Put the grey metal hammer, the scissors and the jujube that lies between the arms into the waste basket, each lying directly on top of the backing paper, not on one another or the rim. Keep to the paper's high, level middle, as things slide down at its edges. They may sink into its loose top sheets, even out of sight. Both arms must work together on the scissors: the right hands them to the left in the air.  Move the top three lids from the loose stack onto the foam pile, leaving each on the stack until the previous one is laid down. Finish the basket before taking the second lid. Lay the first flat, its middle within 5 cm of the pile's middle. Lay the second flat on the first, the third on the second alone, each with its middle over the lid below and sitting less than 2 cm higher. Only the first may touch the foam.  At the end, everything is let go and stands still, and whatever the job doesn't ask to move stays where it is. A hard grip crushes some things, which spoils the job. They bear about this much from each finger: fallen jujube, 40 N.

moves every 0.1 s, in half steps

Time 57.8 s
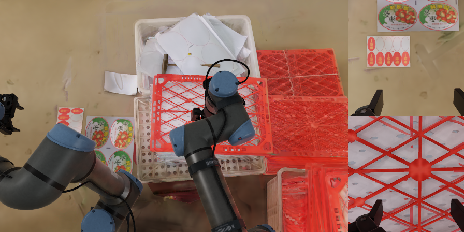C570 R531783343500600497600500497087 L345819358525597499498500400087

R508464501
R537444505
R566436508498500500500
R609446512496500501500
R632462515494500501500
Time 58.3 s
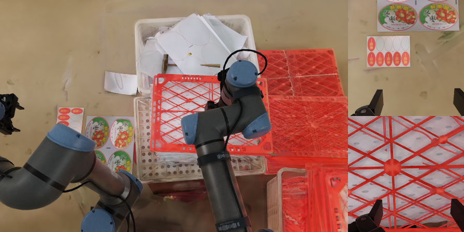C570 R541772344500600496600500496087 L345819358525597499498500400087

R648484516
R650492516494500501500
R650506516494500501495
R650512516494500501495
R648524514494500501492
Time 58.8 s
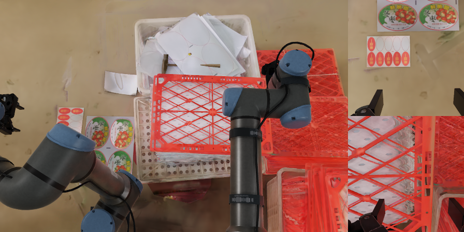C570 R575770348499600492600501496082 L345819358525597499498500400087

R648530514494500501500
R645544513494500501492
R643552513494498501500
R635568510494498501492
R631576511494498501500
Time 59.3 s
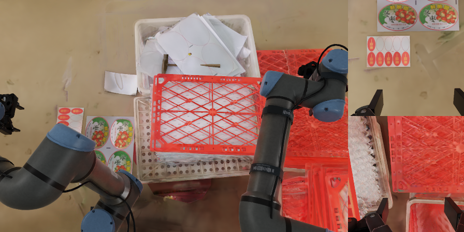C570 R611782351498599487600502497072 L345819358525597499498500400087

R620592506494500501492
R616598507494500499495
R606610504494500499495
R602614503494500499500
R591622498
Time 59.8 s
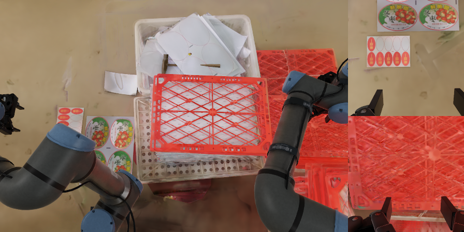C570 R636806352498598482600501497066 L345819358525597499498500400087

R584624495496500501500
R563620490
R547610489496500501500
R523582489
R513560490
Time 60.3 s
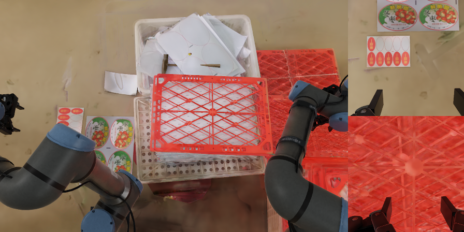C570 R647828350498598480600501496066 L345819358525597499498500400087

R503530493
R501514496
hold
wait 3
R497518496
R495532493
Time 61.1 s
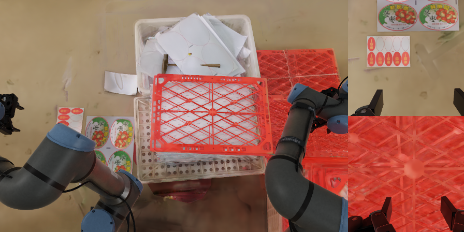C570 R647833349498598480600501496066 L345819358525597499498500400087

R497538490
R497532492
R499520496
R500510498
hold
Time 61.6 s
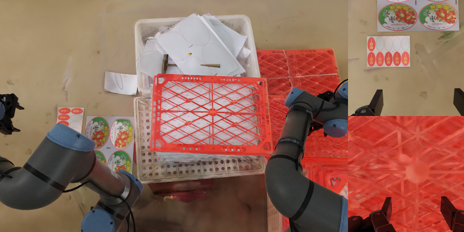C570 R647838348498598480600501497066 L345819358525597499498500400087

hold
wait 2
R500500500500502498476
R500500500500502498476
R500500500500502500477
R496500499498500502492
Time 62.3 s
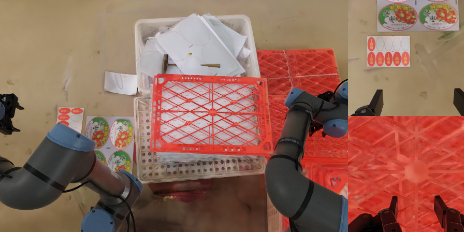C570 R647838348499598480600500496050 L345819358525597499498500400087

R496500501498500502492
R498500500500500500492
hold
hold
hold
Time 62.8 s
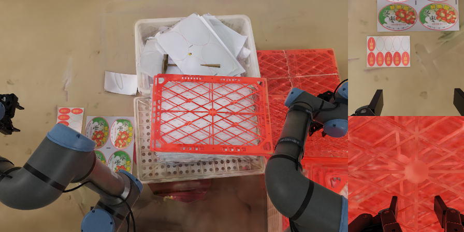C570 R647838348498598480600501496050 L345819358525597499498500400087

hold
R500486502500500500460
R501472504
R503446506
R503428508
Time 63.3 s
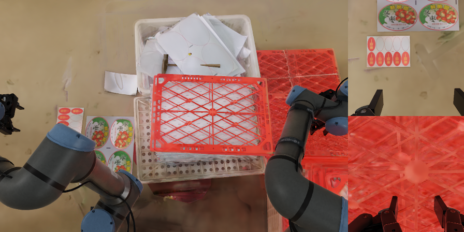C570 R647835348498598480600501496050 L345819358525597499498500400087

R507408505
R510398502504500499490
R517374493506500501490
R520360487508500501490
R519348481508500501490
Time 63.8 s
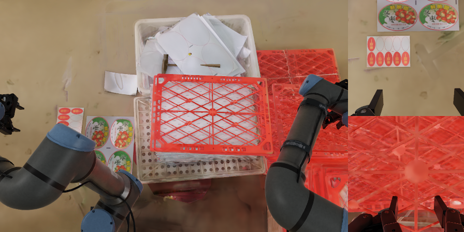C570 R649811348498598483600502496050 L345819358525597499498500400087

R517350479508498501490
R491354481508498501490
R465360485508500501490
R421382498506500499490
R396398506506500499490
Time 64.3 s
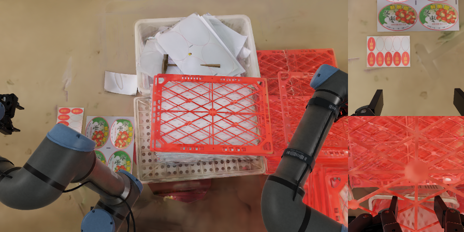C570 R642778345497599489600502496050 L345819358525597499498500400087

R371428515
R367444516
R359462515502500500490
R356466512
R351476506504500499490
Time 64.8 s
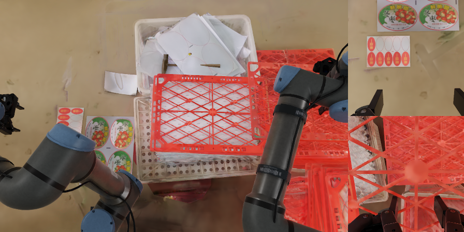C570 R611767348498600491600502497050 L345819358525597499498500400087

R351478506
R352486498504500499490
R352488496
R351494490504500499490
R351496490
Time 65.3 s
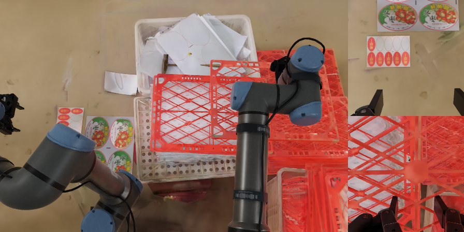C570 R577765348498600493600502497050 L345819358525597499498500400087

R352502486506500499490
R352506486
R354516484506498497490
R356526483
R376544484
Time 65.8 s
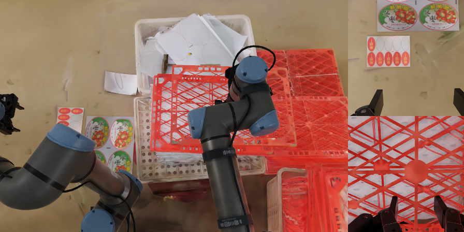C570 R544769345500600496600500498050 L345819358525597499498500400087

R393554488502500500490
R434556492
R459550496
R488536498
R492526499
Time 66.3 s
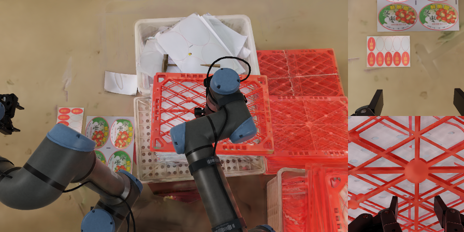C570 R531780343500600497600500498050 L345819358525597499498500400087

R500512500
hold
hold
hold
R500498500502500500537
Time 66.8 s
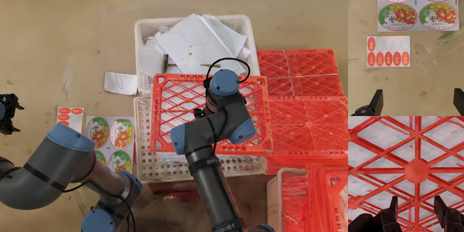C570 R531782343500600497600500498050 L345819358525597499498500400087

R500498500502502500537
R500498500502500500537
R500498500500500500529
R500498500500500500518
R500498500500502500506
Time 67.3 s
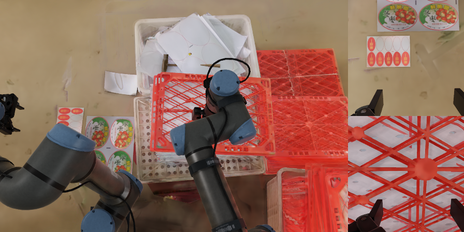C570 R531781343500600497600500497086 L345819358525597499498500400087

R500484500
R502468498
R513434492
R524416486
R551396474
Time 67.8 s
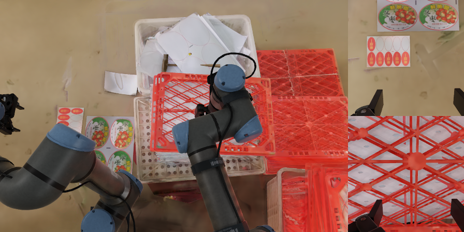C570 R533772342500600497600500497087 L345819358525597499498500400087

R570396465
R579410460
R573428463
R556454469
R541468478
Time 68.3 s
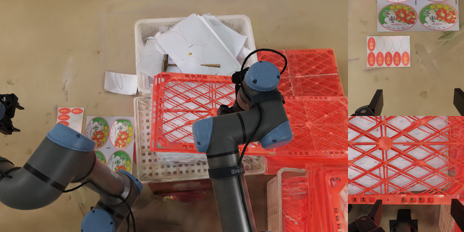C570 R549753334500600497600500497087 L345819358525597499498500400087

R521488489
R510494497
hold
hold
hold
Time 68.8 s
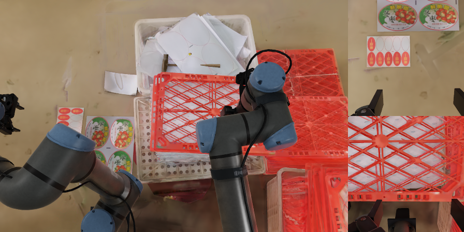C570 R551752333500600497600500497087 L345819358525597499498500400087

hold
hold
hold
hold
hold
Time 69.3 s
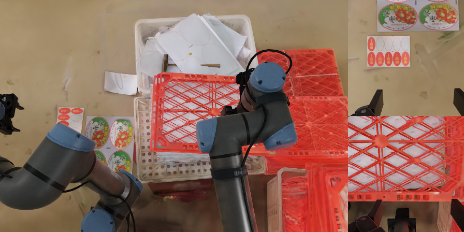C570 R551751333500600497600500497087 L345819358525597499498500400087

hold
hold
hold
hold
hold
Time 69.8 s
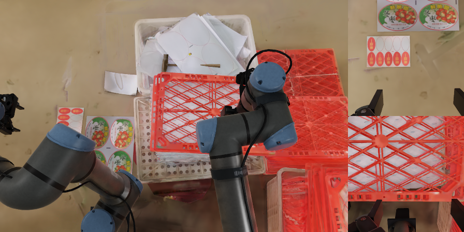C570 R551751333500600497600500497087 L345819358525597499498500400087

done
